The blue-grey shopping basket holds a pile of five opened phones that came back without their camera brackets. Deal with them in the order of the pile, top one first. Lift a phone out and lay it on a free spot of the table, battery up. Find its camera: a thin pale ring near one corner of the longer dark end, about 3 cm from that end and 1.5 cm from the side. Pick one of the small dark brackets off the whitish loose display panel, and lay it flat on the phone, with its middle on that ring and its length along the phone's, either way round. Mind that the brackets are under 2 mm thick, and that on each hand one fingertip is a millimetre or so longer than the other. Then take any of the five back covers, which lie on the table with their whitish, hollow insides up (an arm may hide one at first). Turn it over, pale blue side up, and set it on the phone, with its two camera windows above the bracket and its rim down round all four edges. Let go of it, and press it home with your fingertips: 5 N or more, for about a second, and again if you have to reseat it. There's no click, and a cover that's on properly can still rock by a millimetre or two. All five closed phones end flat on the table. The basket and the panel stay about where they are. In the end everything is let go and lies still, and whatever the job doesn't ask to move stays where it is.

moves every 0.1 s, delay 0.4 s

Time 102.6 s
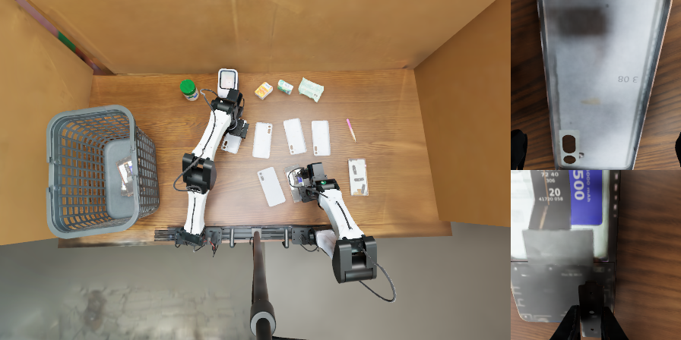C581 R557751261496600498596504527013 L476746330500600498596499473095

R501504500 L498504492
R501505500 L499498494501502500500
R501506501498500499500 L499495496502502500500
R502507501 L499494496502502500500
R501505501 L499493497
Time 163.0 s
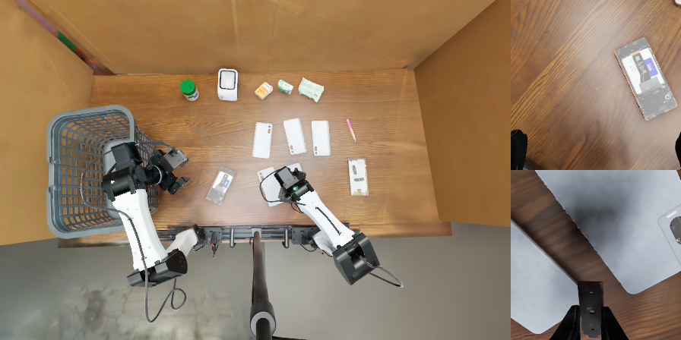C581 R536743259503600499595497468013 L435695280533589530564502423095

R466491503504505503500
R465491502504505504500
R460490501504505504500
R452490501503504504500
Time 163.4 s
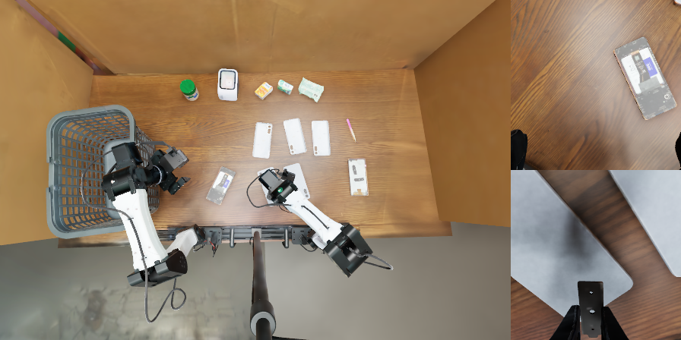C581 R525743258503600499594497466013 L435695280533590530564502423095

R463490502503504504500
R464490501503505504500
R461490499502504504500
R453490498502504504500
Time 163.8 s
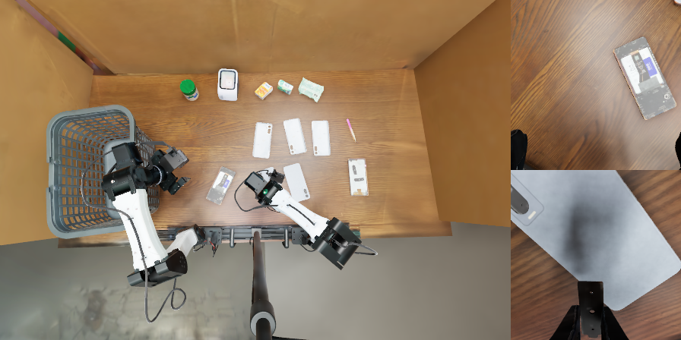C581 R513744258503600500593497464013 L435695280533590530564502423095

R465490497502503503500
R466490496501504503500
R463489496501504503500
R454490496501503504500
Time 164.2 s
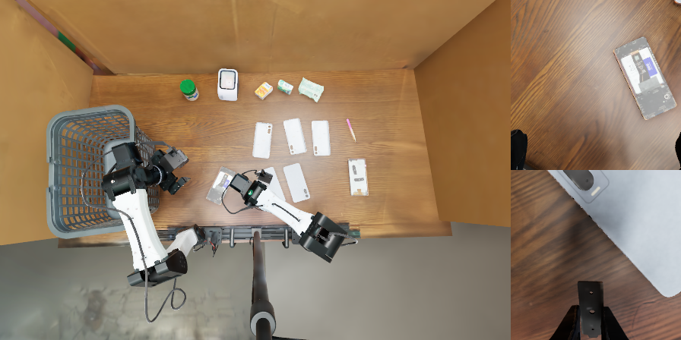C581 R501744258501600501592499462013 L435695280533590530564502423095

R466490495501503503500
R466489495501503503500
R463489495500503503500
R454489495500503504500
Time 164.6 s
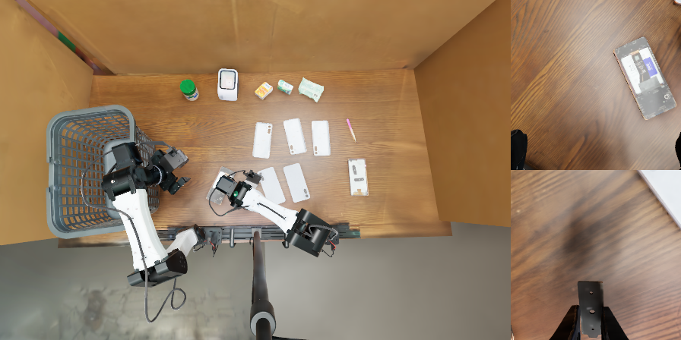C581 R489744258501600501592500460013 L435695280533590530564502423095

R467490494500502503500
R468492493500503503500
R468493494500503503500
R466494494500502504500
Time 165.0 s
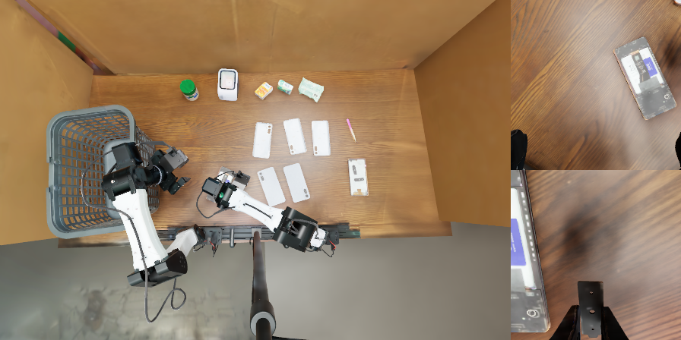C581 R477744258500600501591500458013 L435695280533590530564502423095

R475500493500502503500
R482502494500501503500
R487502495
R489501496500501503500
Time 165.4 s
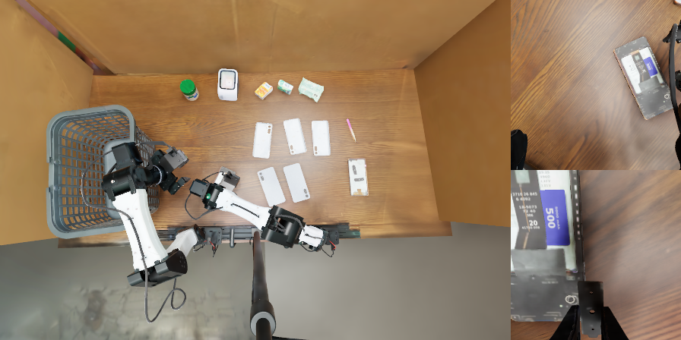C581 R467746257499600501590501456013 L435695280533590530564502423095

R489498497501500504500
R490497496501500504500
R492498496501500503500
R495501495
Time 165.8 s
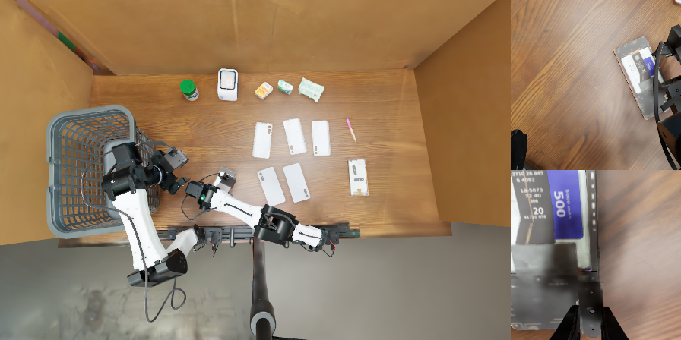C581 R464750256501600500589499455013 L435695280533590530564502423095

R497503495
R498501495
R501500494
R502499494
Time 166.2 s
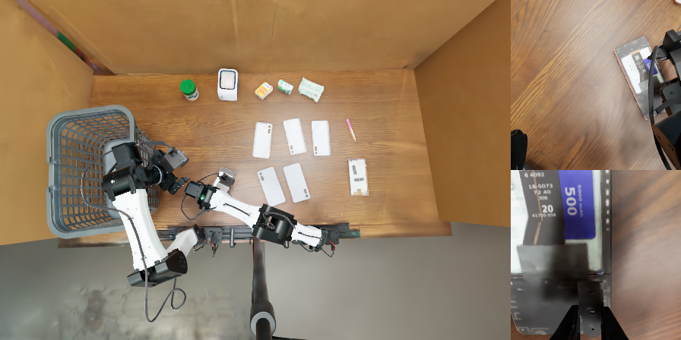C581 R462752256499600501589502455013 L435695280533590530564502423095

R501498494
R501498494
R501498494
R501498495
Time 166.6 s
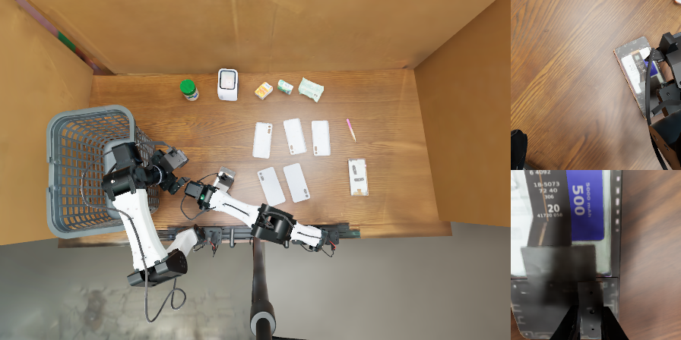C581 R461753257498600502589503455013 L435695280533590530564502423095

R500496498
R499495500
R499494500
R499494501
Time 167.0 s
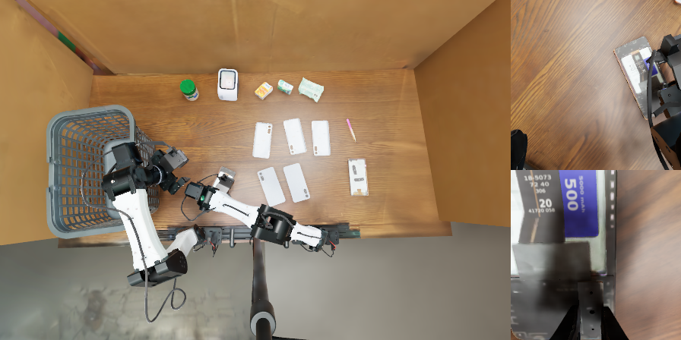C581 R461753256499600501589502455013 L435695280533590530564502423095

R499494501
R498494501
R498494501
R498497499499499501500
R499499498
R499501498
R499502498
R499503499
R500503499
R500503499
R501503498
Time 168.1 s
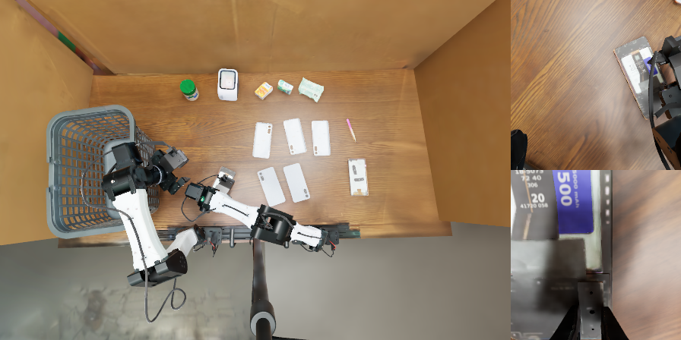C581 R461754255499600501589502455013 L435695280533590530564502423095

R500502498
R501502499
R500502498
R500502499
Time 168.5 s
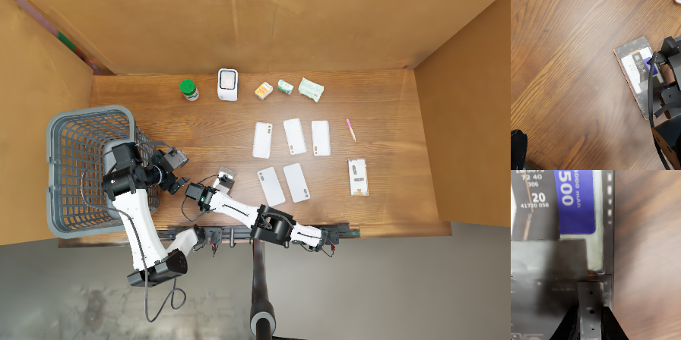C581 R461754255498600501589502455013 L435695280533590530564502423095

R500502499
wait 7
R501502500500500499514
R501501500500500499508
hold
hold
hold
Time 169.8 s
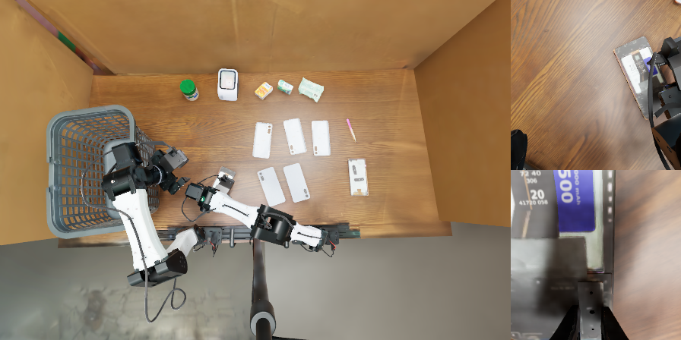C581 R461754255498600500589502455016 L435695280533590530564502423095

hold
hold
R497494501500500502500
R495486502501500504500
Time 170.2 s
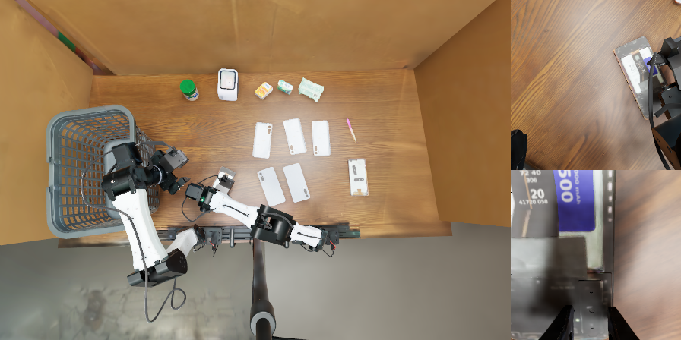C581 R461754255498600500589502455022 L435695280533590530564502423095

R493479503502500505500
R492472503502500507500
R491472503502500507500
R492473503502500507500
R493477503502500506500
R493480503502500505500
R494481502502500505500
R494480502502501505500
R494482502501501505500
R496489502501501503500
